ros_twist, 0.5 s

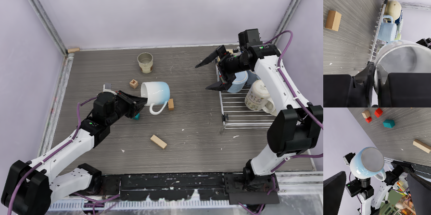R 341 -134 260, 30 68 -67, -57 -44 -69, 89. L 284 94 196, 76 -54 -37, 26 -28 92, 6. Camera -178 0 942, 50 3 -87, -1 -100 -5

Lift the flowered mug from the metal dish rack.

right_twist: {linear: {x: 0.003, y: -0.131, z: -0.005}, angular: {x: -0.47, y: -0.28, z: 0.41}}
right_gripper: {position: 0.089}
left_twist: {linear: {x: -0.035, y: 0.071, z: -0.042}, angular: {x: 0.68, y: 0.17, z: -0.04}}
left_gripper: {position: 0.000}
